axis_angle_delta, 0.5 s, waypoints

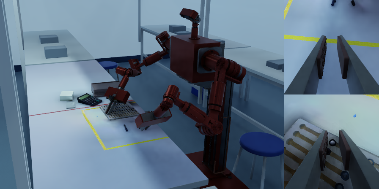R 503 -183 22, 60 38 -71, 54 -84 0, 15. L 431 296 117, 10 -70 -71, -99 -14 0, 15. Camera 944 1676 839, -32 -88 -34, -94 34 0

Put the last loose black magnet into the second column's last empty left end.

right position: 0.0 0.1 2.1; rotation: -0.76 0.65 -0.03 0.3; gripper: 1.5
left position: 0.0 0.0 0.0; gripper: 1.5
